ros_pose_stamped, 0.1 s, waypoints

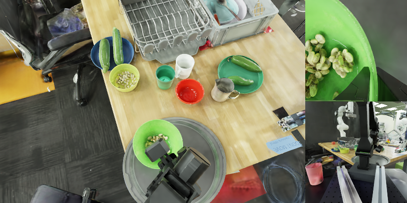R 281 9 86, 47 19 -86, -26 -90 -34, 2. Camera 164 6 743, 35 24 -91, 56 -83 0
pose: {position: {x: 0.2810, y: 0.0092, z: 0.0861}, orientation: {x: -0.949, y: 0.168, z: -0.225, w: 0.141}}
gripper: {position: 0.0022}

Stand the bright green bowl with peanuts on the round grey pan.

pose: {position: {x: 0.2803, y: 0.0093, z: 0.0573}, orientation: {x: -0.950, y: 0.169, z: -0.222, w: 0.141}}
gripper: {position: 0.0000}
